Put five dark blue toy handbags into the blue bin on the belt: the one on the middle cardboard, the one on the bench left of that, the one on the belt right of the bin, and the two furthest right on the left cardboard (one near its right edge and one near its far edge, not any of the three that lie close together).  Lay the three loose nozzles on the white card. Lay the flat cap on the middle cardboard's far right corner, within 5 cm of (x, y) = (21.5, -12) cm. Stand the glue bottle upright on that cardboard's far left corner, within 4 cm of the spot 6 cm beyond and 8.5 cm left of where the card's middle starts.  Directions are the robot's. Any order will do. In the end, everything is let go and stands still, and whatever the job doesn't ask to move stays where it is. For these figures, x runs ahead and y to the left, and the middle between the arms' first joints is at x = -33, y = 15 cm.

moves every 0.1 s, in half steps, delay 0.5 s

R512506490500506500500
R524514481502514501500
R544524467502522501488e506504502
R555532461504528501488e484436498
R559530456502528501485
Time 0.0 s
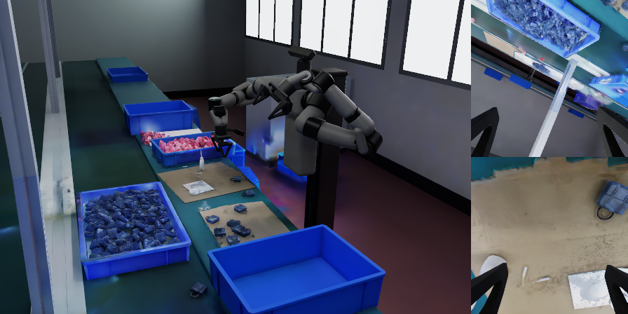C520 R488676746501600497535497406089e523619824 L528598647425561473559541430089e628627645

R537518458505532510492e474438478
R530518460503528510493e483482477
R525516462500522506500
R513520477500514504500
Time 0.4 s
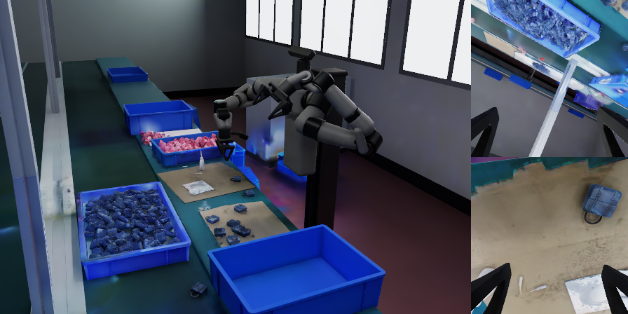C520 R492678742501600498525498403083e524620824 L528598647425561473559541430089e628627645

R518522485
R515514493e493494491
R504506500e493482495
R485496501
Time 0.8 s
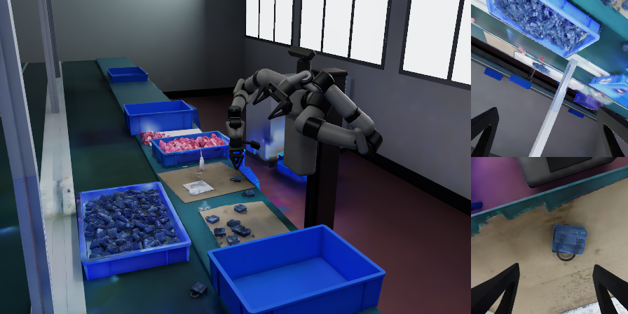C520 R505686733501600500503500400067e520612820 L528598647425561473559541430089e628627645

R489498500
R497502503
hold
R496518500
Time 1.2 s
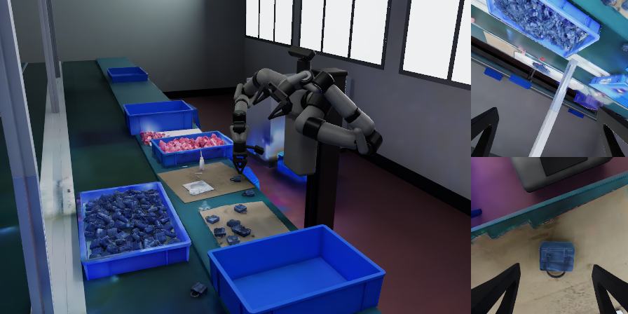C520 R510690730502600501500501400066e519616818 L528598647425561473559541430089e628627645

R492534499499502502500
R494546498
R503550497e491510484
R505542498e488500485
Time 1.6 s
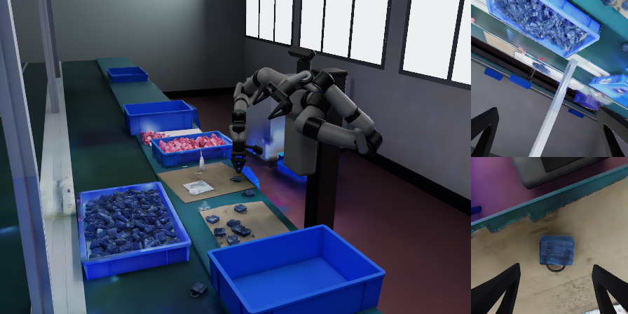C520 R508690730501600501499501400066e518614818 L528598647425561473559541430089e628627645

R495522496
R490504492499502504460
R501502496500500500460
R502502501500500500471
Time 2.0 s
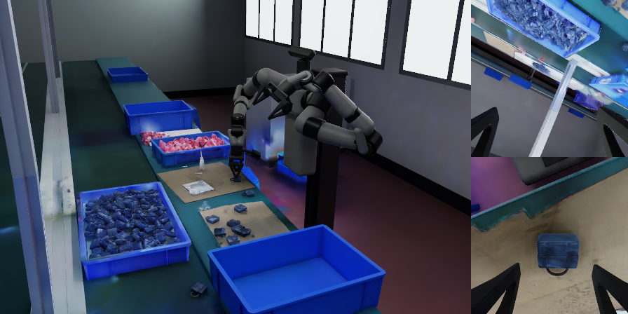C520 R506697730500600500498500400066e518617817 L528598647425561473559541430089e628627645

R504502501500500500483
R504502501500500500483
R503502499500498500483
hold
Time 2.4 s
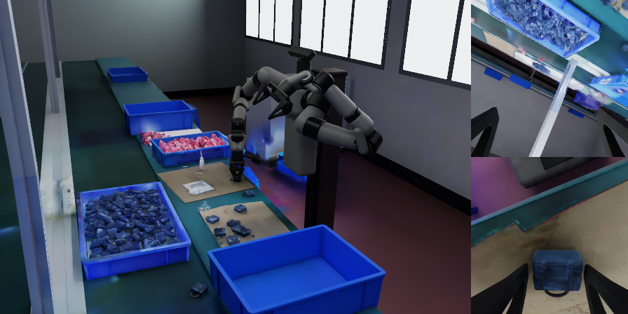C520 R506701730500600500497500400045e517618815 L528598647425561473559541430089e628627645

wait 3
R497484497
R493466495
R473448480497500503490
R451438465497498508490
R425448444494494515490e464484463
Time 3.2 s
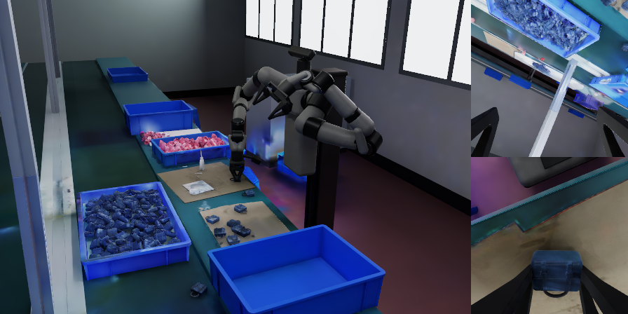C520 R506701730500600500497500400040e517617815 L528598647425561473559541430089e628627645

R411460424491492520490e459498449
R396470417490492522490
R397472409488490521490
R395474408487490523490
R397472409487490523490
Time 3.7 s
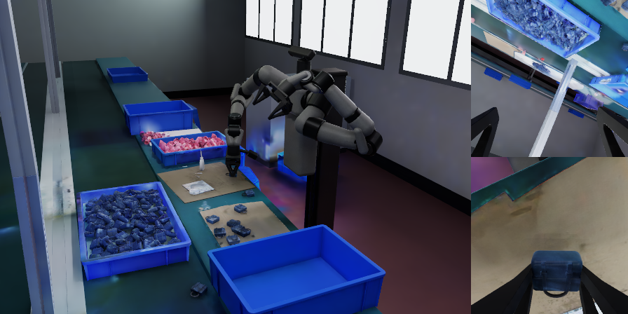C520 R499692725496600498498498400040e514616812 L528598647425561473559541430089e628627645

R399472409489490524490
R397470411489492524490
R399470409489492524490
R400470408489490524490
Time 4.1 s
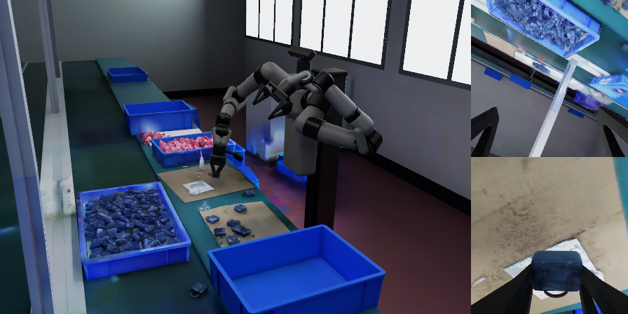C520 R482688711484598493503493400040e507618803 L528598647425561473559541430089e628627645

R402472408490490522490e486512405
R402472408490492522490e491506398
R413492417491494520490
R426508424493492519490
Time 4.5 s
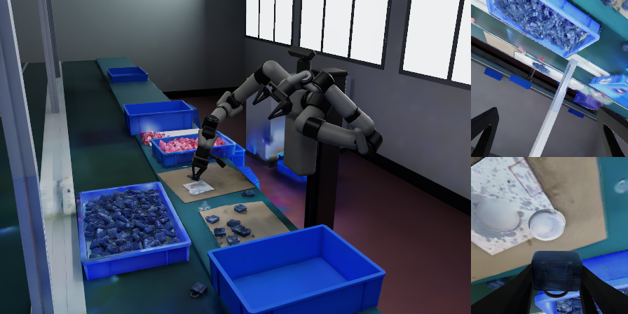C520 R458684693467593484511487402040e501622786 L528598647425561473559541430089e628627645

R442522442495494513490
R456526456495496507490
R473526469
R485524477
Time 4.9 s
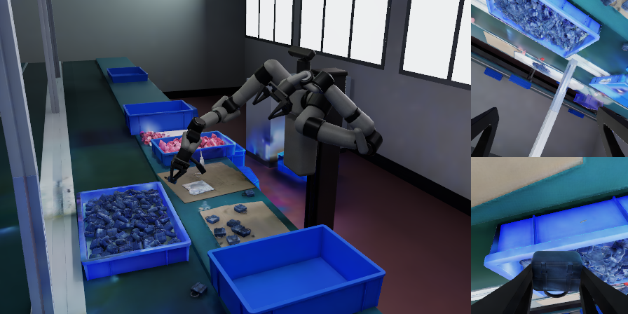C520 R436681676453585476519484403040e499623767 L528598647425561473559541430089e628627645

R496508482498498499518
R503496486498500499518
R500490494497500501514
R497492497
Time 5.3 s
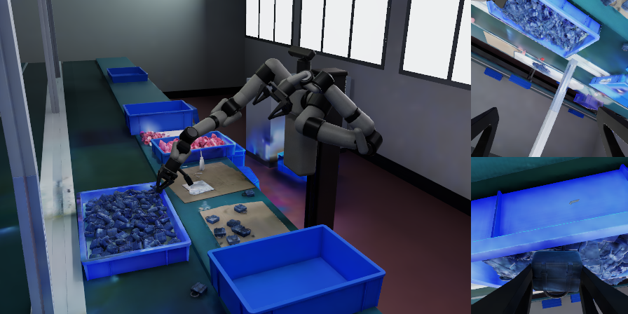C520 R424687668446580473523483404040e500621750 L528598647425561473559541430089e628627645

R498496499
hold
R497498503
hold
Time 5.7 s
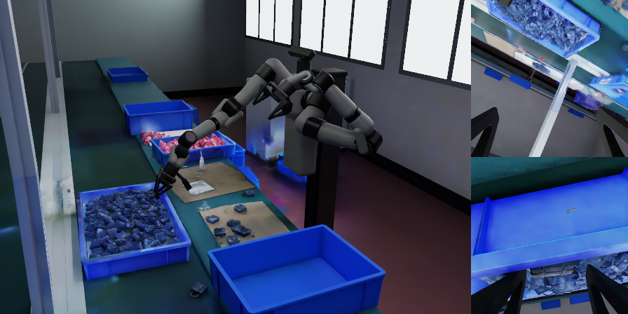C520 R423690666447580473524483404055e501619743 L528598647425561473559541430089e628627645

hold
hold
hold
R511484506
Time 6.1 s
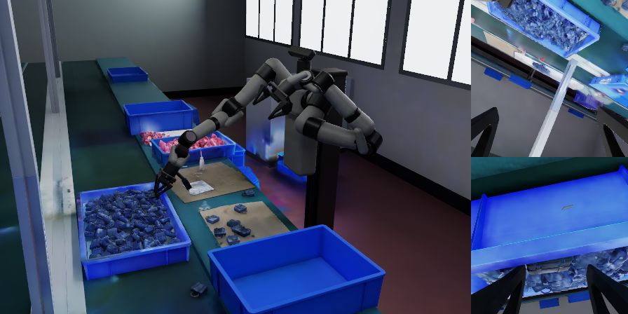C520 R423690665447580472524483405056e501619744 L528598647425561473559541430089e628627645

R519470513
R534470534502506490500
R546480553503514480500
R566496569506524466505
R582518579508532454505
R583528582512536451506
R580526578513538454500
R572524569513536460500
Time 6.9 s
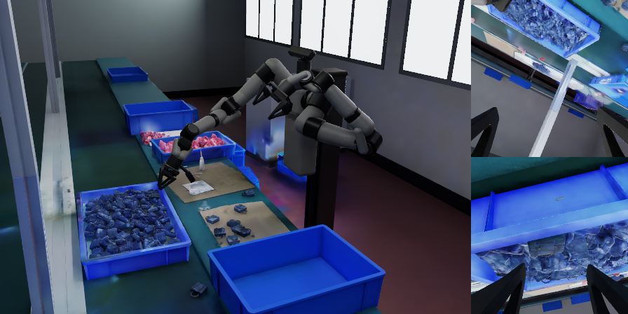C520 R428682667450582472521480404056e499621754 L528598647425561473559541430089e628627645

R567524561511532464500
R555524552511526470500
R546524543512522474500
R535522528507512486500e494476515
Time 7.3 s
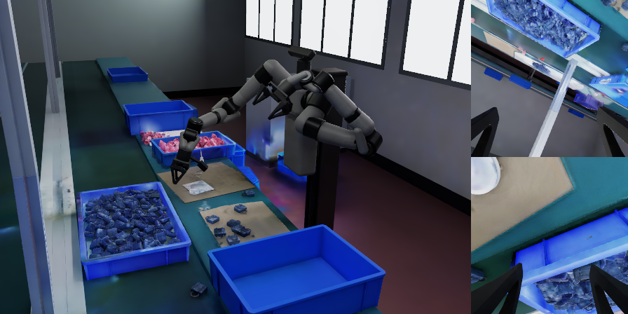C520 R444683682473595486492483402062e499625769 L528598647425561473559541430089e628627645

R525524518505504493500e493468514
R507512511
R492500505
hold
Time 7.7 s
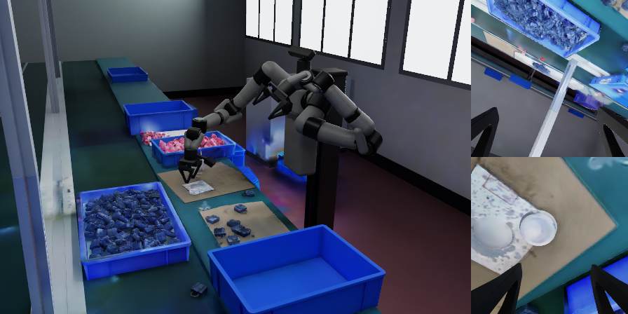C520 R456687693495600497469496405063e501628776 L528598647425561473559541430089e628627645

hold
hold
hold
hold
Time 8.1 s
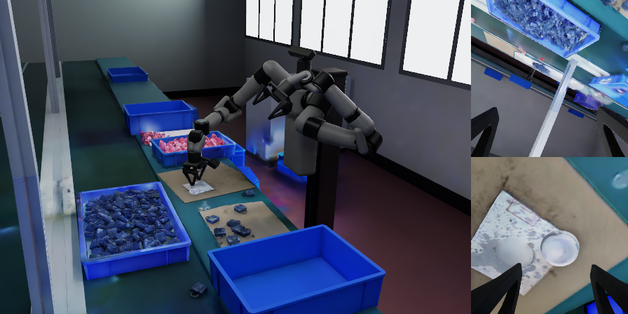C520 R461690696500600501465501406063e500625778 L528598647425561473559541430089e628627645

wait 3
R496516499
R495532496
R498542495
R503546491e500502483
R506540496e499496487
R503524499
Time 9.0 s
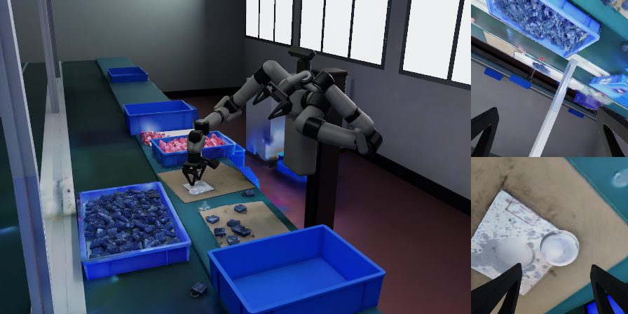C520 R461691696500600500464500407063e500625778 L528598647425561473559541430089e628627645

R496500492497500501467
R500500494497498501467
R501500496498498499480
R501500498500498500487
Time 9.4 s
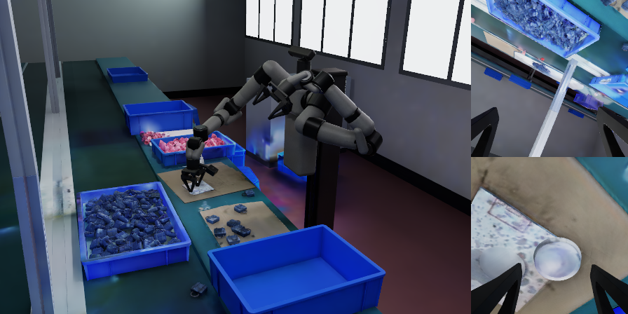C520 R459698696500600500464500407063e500626776 L528598647425561473559541430089e628627645

R500500500500500500487
R501500498500500500487
hold
hold
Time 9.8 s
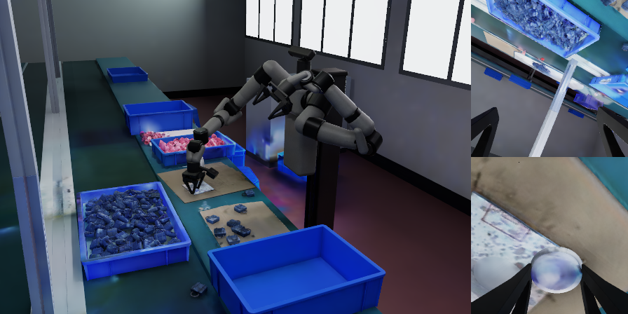C520 R460701696500600500464500407043e500626775 L528598647425561473559541430089e628627645

hold
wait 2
R496484505
R494470511
R479464533
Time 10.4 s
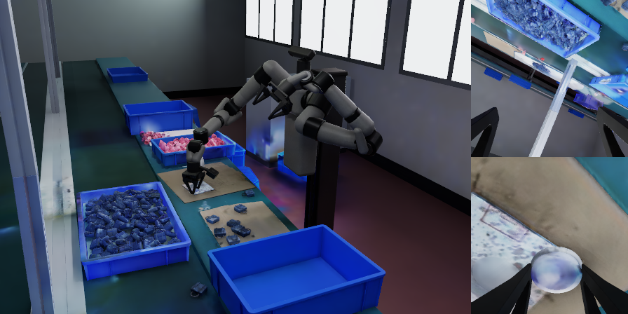C520 R460701695500600500464500407043e500626775 L528598647425561473559541430089e628627645

R463464555
R445476586
R437486601e496458545
R430494609e498462540
R426496613
R430498609
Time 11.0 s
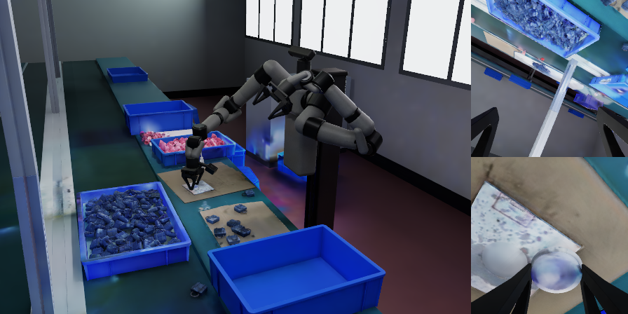C520 R458696698500600499464499407043e500624778 L528598647425561473559541430089e628627645

R433500605
R440504593
R446508582
R458518563
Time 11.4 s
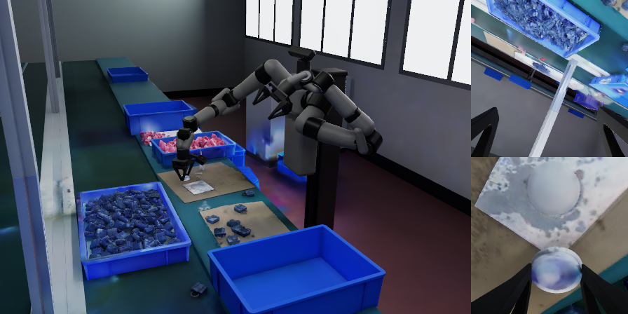C520 R445693717500600500465500406043e499618785 L528598647425561473559541430089e628627645

R469526544
R485530518
R495532507
R500524496
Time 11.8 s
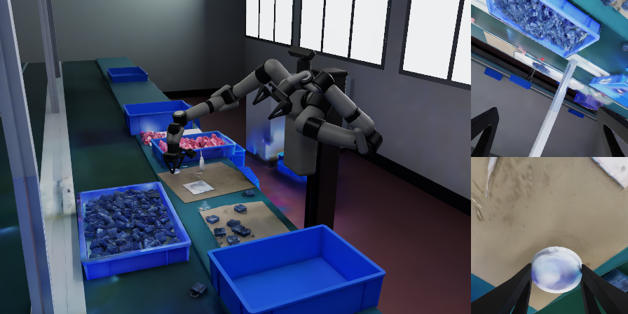C520 R432694738501600500464500407043e499615788 L528598647425561473559541430089e628627645

R503520497
R503512499500500500518
R502506501500500500518
R501504503500500500514
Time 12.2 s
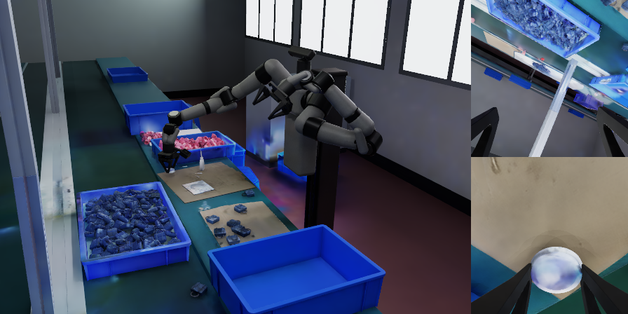C520 R426698747499600500463500407043e497616784 L528598647425561473559541430089e628627645

R501504503
hold
hold
hold
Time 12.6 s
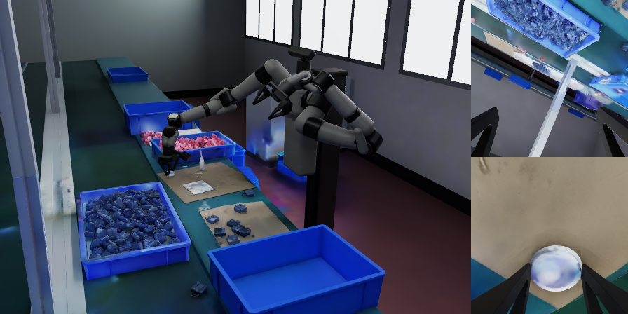C520 R426700746500600500464500407052e497617781 L528598647425561473559541430089e628627645

hold
hold
hold
hold
R500482504
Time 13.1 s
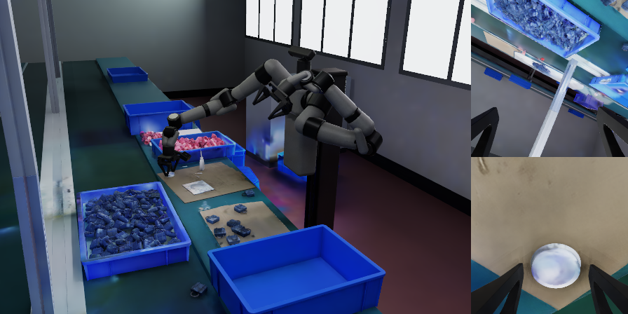C520 R426701746500600500464500407060e497617781 L528598647425561473559541430089e628627645

R501462509
R498434523
R493412536
R489396560
R492394578
R495404600
R497414607
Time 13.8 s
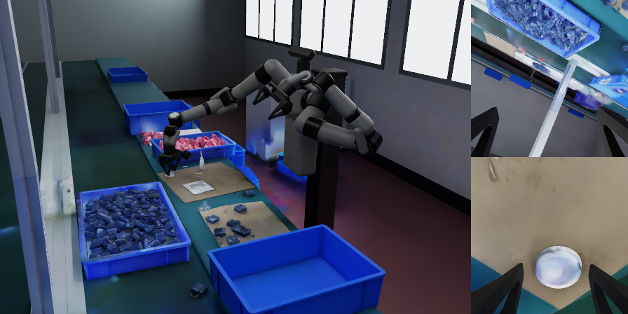C520 R427698747501600499465499406060e498616785 L528598647425561473559541430089e628627645

R498420608
R497420607
R496424603
R498432591
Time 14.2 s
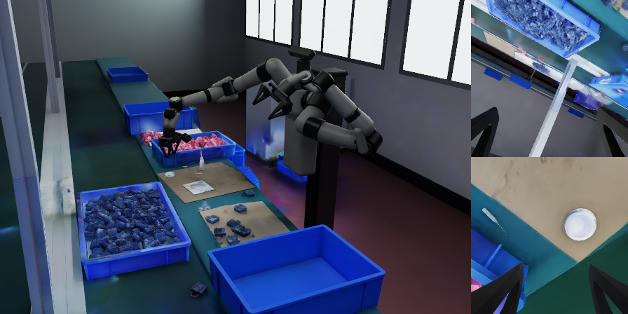C520 R426679758500600499464499407060e500606795 L528598647425561473559541430089e628627645

R497444571
R497452561
R499462544
R499468527e489478477
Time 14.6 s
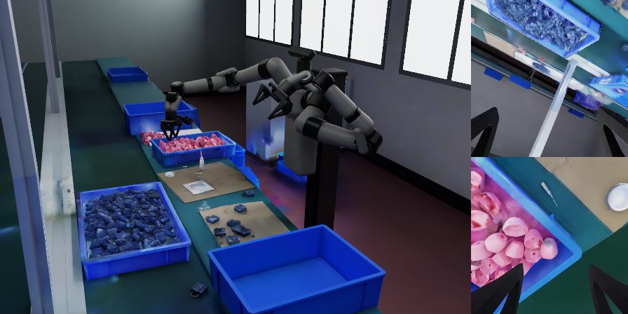C520 R426665779500600500465500406060e503597803 L528598647425561473559541430089e628627645

R497482508e489482477
R494486498
R497494490
R500496496
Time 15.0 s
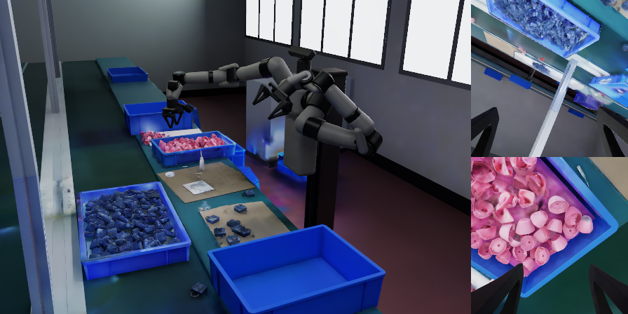C520 R426655795500600501463501407060e504592804 L528598647425561473559541430089e628627645

R499496497
R499494497
R499494497
hold
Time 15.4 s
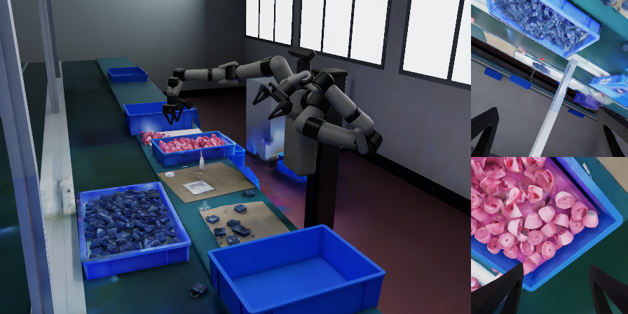C520 R426652798500600500464500407060e503590801 L528598647425561473559541430089e628627645

hold
hold
hold
hold
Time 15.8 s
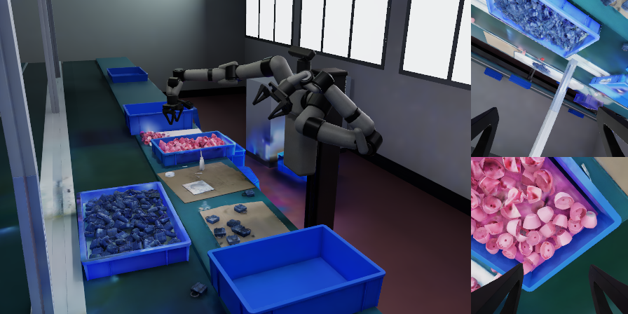C520 R426652797500600500464500407060e503590801 L528598647425561473559541430089e628627645

hold
L499500497e500500500
L496498492504498501500e498502499
L495496485508494503500e495502496
L491494473511492504500e493504495
L490492464515490506500e489506494
L487490455521486508500e488508491
L485488448523484508500e486510491
L484492439524482509500e484510490
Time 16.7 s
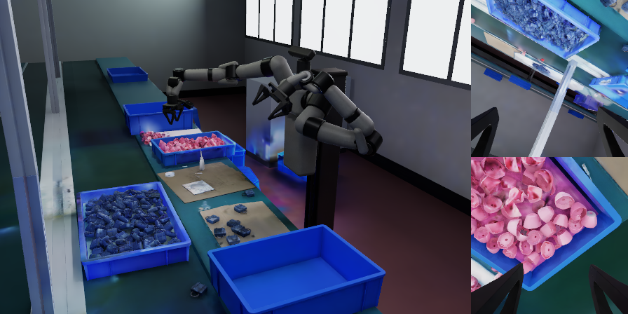C520 R426652797500600500464500407060e503589801 L528598646425561473559541430089e628627645

L482496434528480510500e483512489
L479500430531480509500e479512488
L478504428533480508500e475512487
L475510425535478509500e473512486
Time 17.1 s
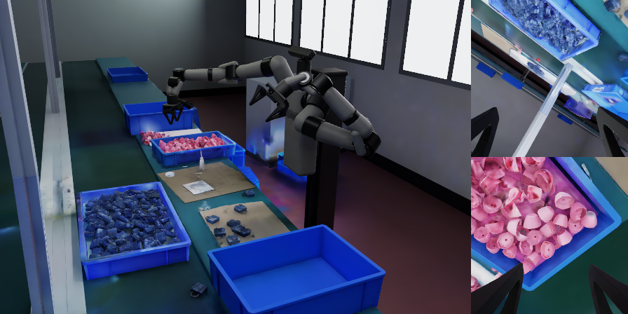C520 R426652797500600500464500407060e503589801 L525598639425562476562552441089e625628643

L473518424536476507500e471512485
L468528424539476504500e467512486
L465534427539476504500e465510485
L463542433538476501500e465510485
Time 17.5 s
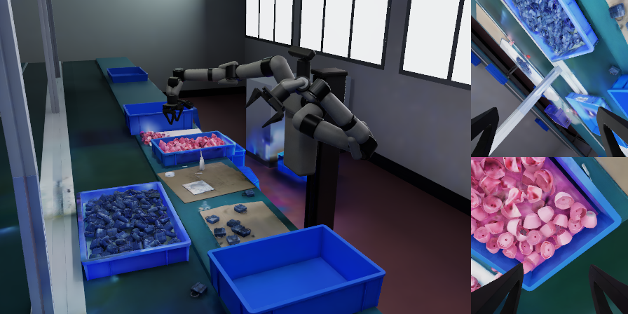C520 R426652797500600500464500407060e503589801 L520599626426564479566565462089e621630641

L458550442539478499500e461510485
L453558449539478497500e459508485
L452564457538478495500e456506486
L448570468535480492500e455506488
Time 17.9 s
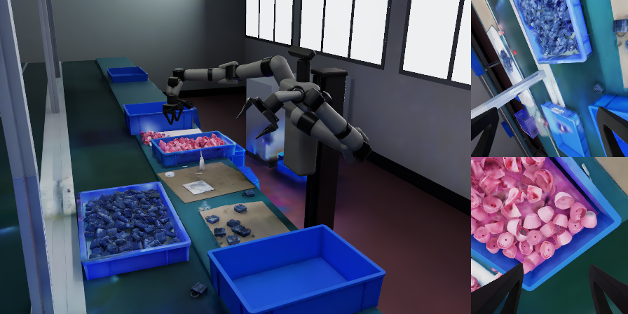C520 R426652797500600500464500407060e503589801 L514604613427566485568572489089e616632638

L445574482534482489500e453504489
L444576494533482486500e453500489
L447578504530482483500e452498491
L448578515526484482500e452498493
